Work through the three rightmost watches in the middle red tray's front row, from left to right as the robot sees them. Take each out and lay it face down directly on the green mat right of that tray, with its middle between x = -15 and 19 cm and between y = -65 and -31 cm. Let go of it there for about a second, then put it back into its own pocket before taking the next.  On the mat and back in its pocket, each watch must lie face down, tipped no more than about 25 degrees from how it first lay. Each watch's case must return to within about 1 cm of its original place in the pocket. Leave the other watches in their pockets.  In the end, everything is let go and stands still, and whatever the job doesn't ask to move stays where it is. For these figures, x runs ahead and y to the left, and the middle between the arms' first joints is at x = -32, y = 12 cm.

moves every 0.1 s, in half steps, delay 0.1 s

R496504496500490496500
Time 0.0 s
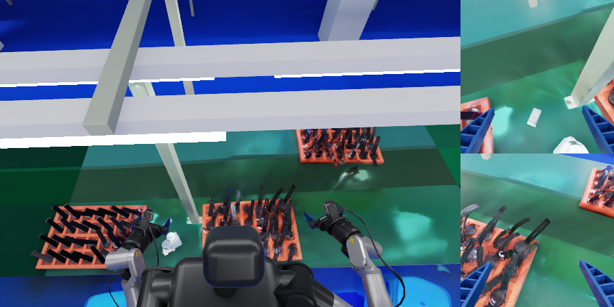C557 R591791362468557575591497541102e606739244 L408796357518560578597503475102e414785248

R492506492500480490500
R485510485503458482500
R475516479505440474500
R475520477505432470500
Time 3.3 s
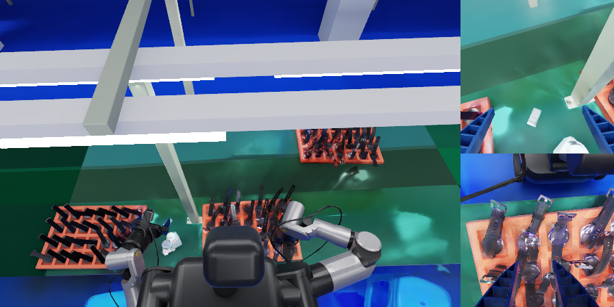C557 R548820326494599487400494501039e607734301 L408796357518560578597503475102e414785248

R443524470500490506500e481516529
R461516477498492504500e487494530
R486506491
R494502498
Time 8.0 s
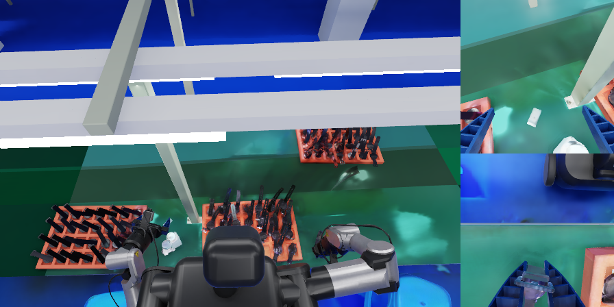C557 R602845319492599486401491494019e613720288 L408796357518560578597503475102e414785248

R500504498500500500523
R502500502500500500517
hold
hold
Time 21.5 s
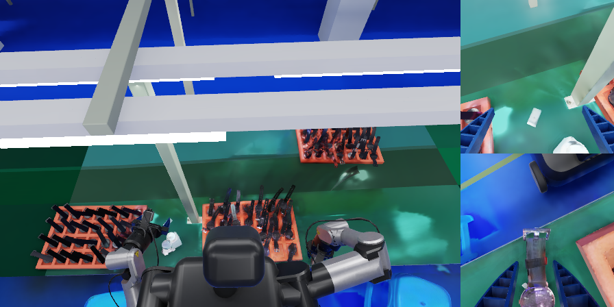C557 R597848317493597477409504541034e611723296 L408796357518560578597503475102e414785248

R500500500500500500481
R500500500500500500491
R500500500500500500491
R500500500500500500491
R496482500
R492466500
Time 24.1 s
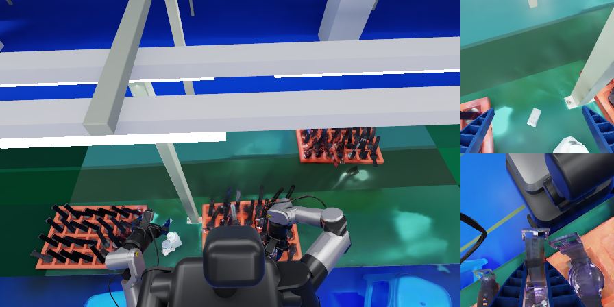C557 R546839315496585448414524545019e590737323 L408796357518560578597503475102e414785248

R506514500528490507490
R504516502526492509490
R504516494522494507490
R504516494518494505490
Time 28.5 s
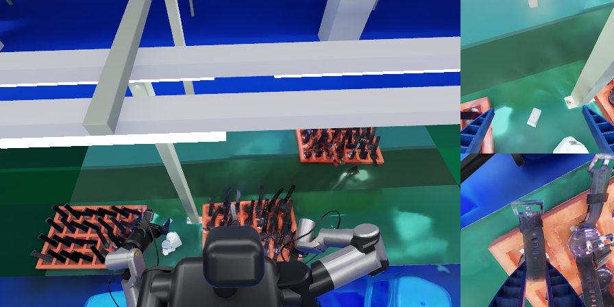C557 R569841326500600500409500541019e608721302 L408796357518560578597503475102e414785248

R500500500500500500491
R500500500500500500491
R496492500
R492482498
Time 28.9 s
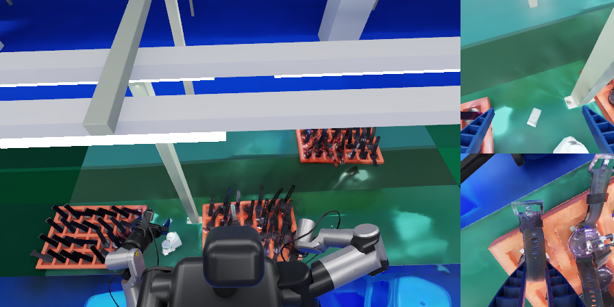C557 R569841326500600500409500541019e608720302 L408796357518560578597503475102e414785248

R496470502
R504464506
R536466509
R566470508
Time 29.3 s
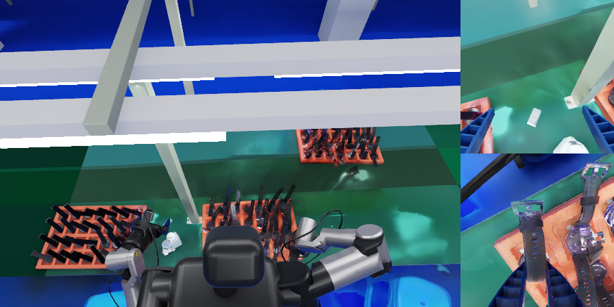C557 R570836325499600499409500541019e609717299 L408796357518560578597503475102e414785248

R602490512
R620510510
R624524506
R616530502
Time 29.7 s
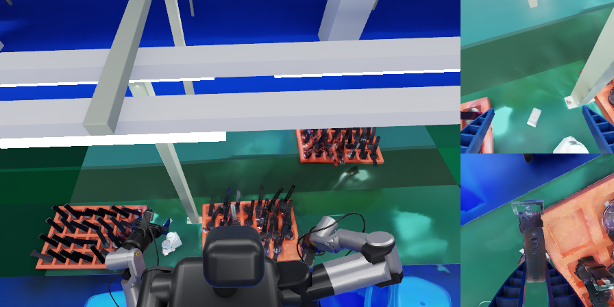C557 R588835327498600500408498540019e611710292 L408796357518560578597503475102e414785248

R584534501
R558536500
R522532499
R510524498
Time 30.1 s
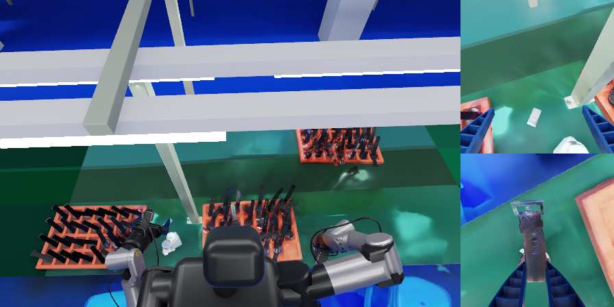C557 R603841327500600501409499541019e612712292 L408796357518560578597503475102e414785248

R500514498498498500525
R500504500498498500525
R500500500500500500518e502506492
Re502506492
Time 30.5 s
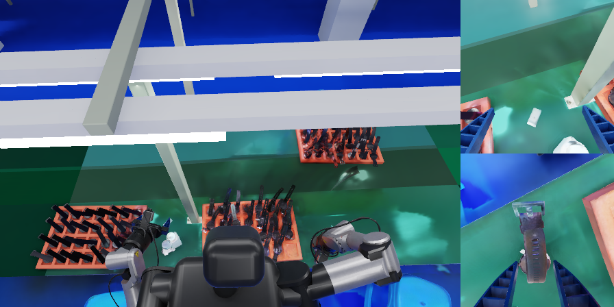C557 R603844327500600500409500540042e612714293 L408796357518560578597503475102e414785248

hold
hold
hold
hold
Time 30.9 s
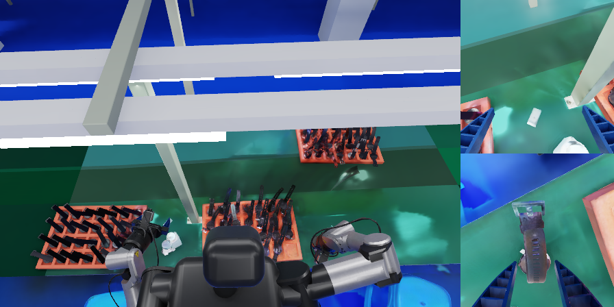C557 R603844327500600500409500540043e612715292 L408796357518560578597503475102e414785248

hold
hold
hold
hold
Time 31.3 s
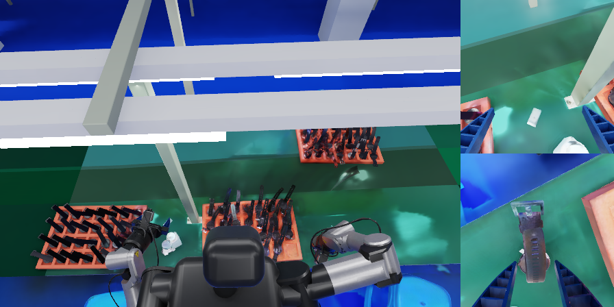C557 R603844327499600500409499541043e612715292 L408796357518560578597503475102e414785248

hold
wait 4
R500500500500500500466
R500500500500500500466
R500500500500500500478
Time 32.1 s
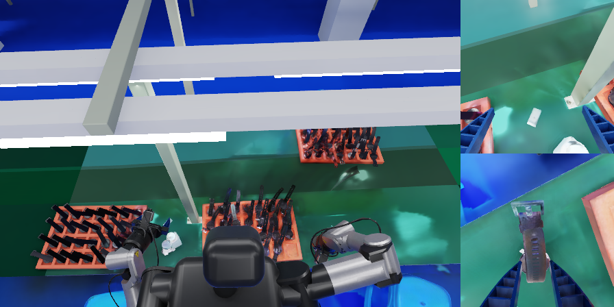C557 R603844327500600500409500541026e612714292 L408796357518560578597503475102e414785248

R500500500500500500491
R500500500500500500491
R500500500500500500491
R498486500
R496472500
R468464503
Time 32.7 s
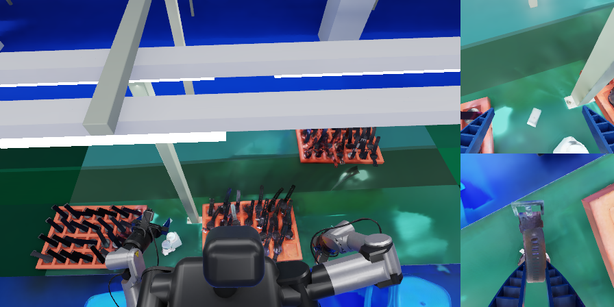C557 R603842326500600499409500541019e612713292 L408796357518560578597503475102e414785248

R440464504
R410466503
R398466502
R388476500
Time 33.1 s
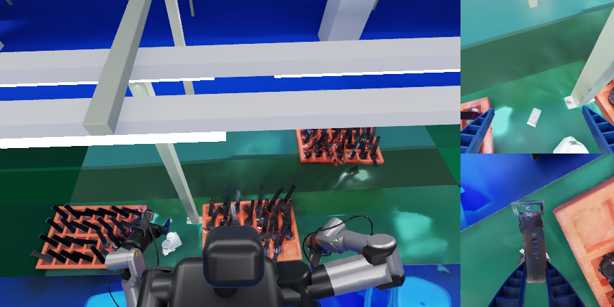C557 R592835326501600499409501542019e612711291 L408796357518560578597503475102e414785248

R384488500
R404506499
R424520501
R458528500e493548522
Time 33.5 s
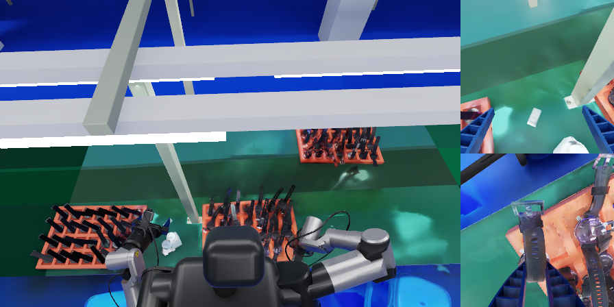C557 R572834325500600500409500541019e610716297 L408796357518560578597503475102e414785248

R478530499e496540510
R498528498
R502522500
R502512500
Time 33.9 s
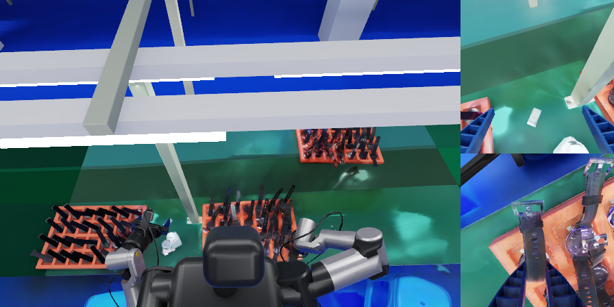C557 R569839326500600500409500541019e610722299 L408796357518560578597503475102e414785248

R500506498
R498504496
R500502498
R500502496
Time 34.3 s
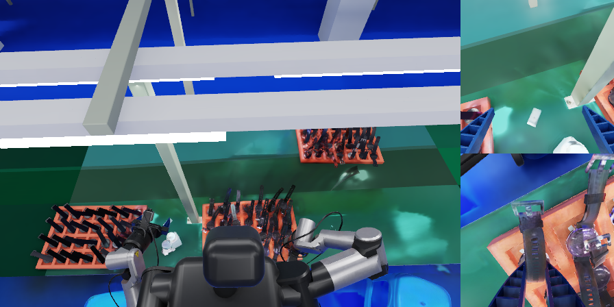C557 R569840326500600500409500541019e609723299 L408796357518560578597503475102e414785248

hold
hold
hold
hold
R500500500500500500521
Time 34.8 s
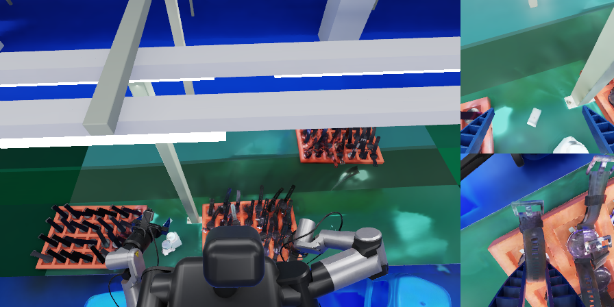C557 R569841326500600500409500541019e609723299 L408796357518560578597503475102e414785248

R500498500500500500521
R500486500500500500515
R500472502
R500440506
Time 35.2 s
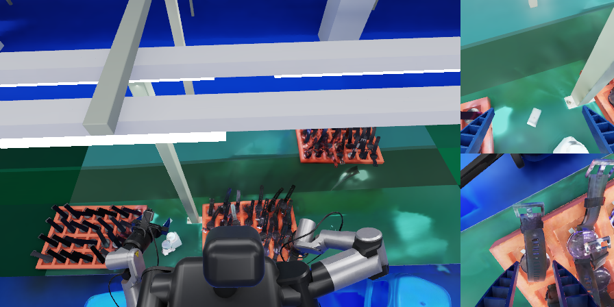C557 R569839325500600499409500541039e610721299 L408796357518560578597503475102e414785248

R498414512500498500500
R493406524498494502540
R489408534496492504540
R491432534496492502540
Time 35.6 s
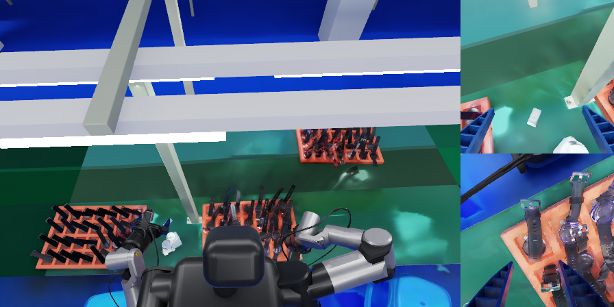C557 R568824325498600495408500539062e610713296 L408796357518560578597503475102e414785248

R495454530498494502531
R495478518500498502518
R500490512502500500507
R502496506
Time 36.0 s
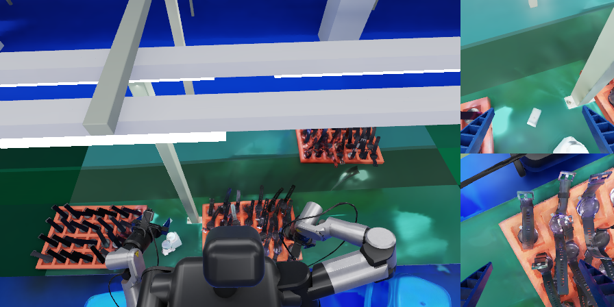C557 R567816329497600493407500536101e610709296 L408796357518560578597503475102e414785248

R500498506
R500498504
R500498504
hold
hold
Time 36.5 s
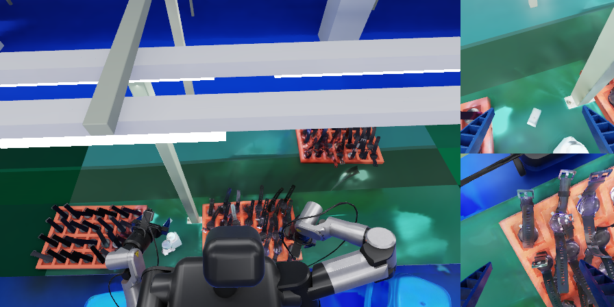C557 R567816329497600493407500536101e610709296 L408796357518560578597503475102e414785248

hold
hold
hold
hold
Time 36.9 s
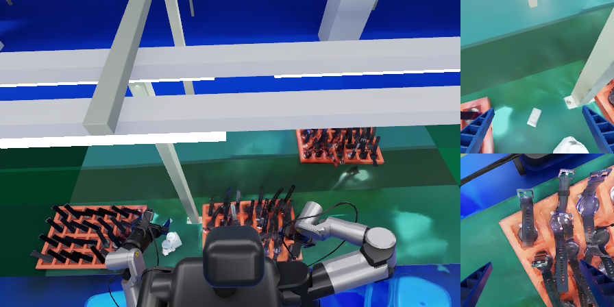C557 R567816330497600493407500536101e610709296 L408796357518560578597503475102e414785248

hold
hold
hold
hold
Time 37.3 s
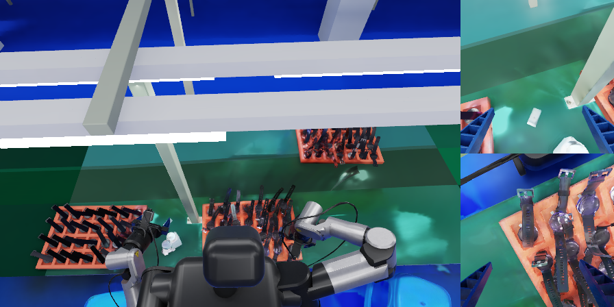C557 R567816330497600493407500536101e610709296 L408796357518560578597503475102e414785248

hold
hold
hold
hold
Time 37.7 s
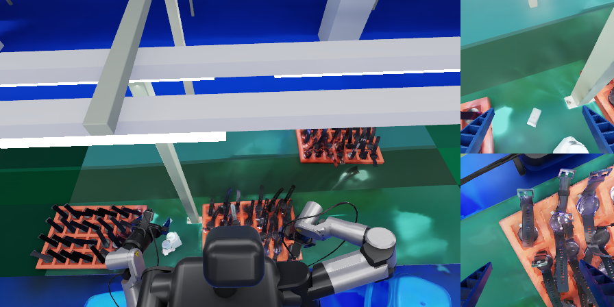C557 R567816330497600493407500536101e610709296 L408796357518560578597503475102e414785248

done
